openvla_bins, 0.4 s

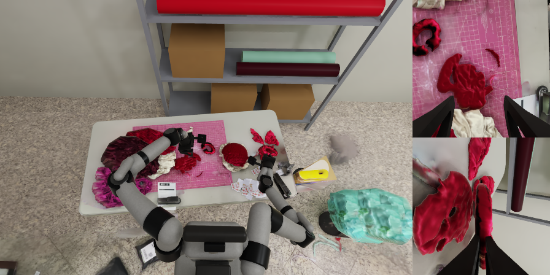R 361 100 1402, 25 -56 79, 11 -79 -60, 5. L -79 68 1259, 29 56 78, -5 82 -58, 51. Camera 1344, 0 -49 -87

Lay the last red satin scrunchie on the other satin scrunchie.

130 130 136 128 128 129 0 128 128 128 128 128 128 147
